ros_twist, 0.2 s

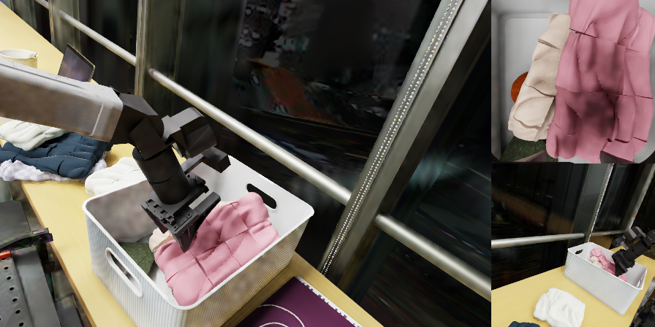R 532 -29 124, 47 -3 -88, 15 -98 11, 64. Camera 310 -412 551, 59 64 -48, 79 -57 21

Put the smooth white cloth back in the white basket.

twist: {linear: {x: -0.095, y: 0.084, z: 0.164}, angular: {x: 0.10, y: -0.06, z: 0.04}}
gripper: {position: 0.064}
